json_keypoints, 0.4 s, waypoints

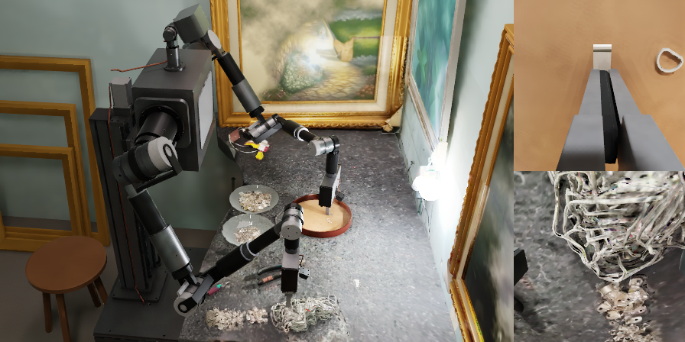R 393 -415 84, -1 0 -100, 0 -100 0, 82. L 507 58 14, 0 0 -100, -21 -98 0, 0. Camera 422 -1559 1287, -9 82 -56, 99 11 0
{"right": {"points": [393.8, -414.7, 203.6, 393.0, -364.1, 83.4, 393.4, -466.1, 83.8]}, "left": {"points": [506.9, 58.4, 134.5, 505.3, 48.7, 14.5, 509.5, 68.3, 14.5]}}

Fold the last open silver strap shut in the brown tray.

{"left": {"points": [509.2, 58.1, 143.3, 507.8, 49.0, 23.2, 512.0, 68.6, 23.4]}}
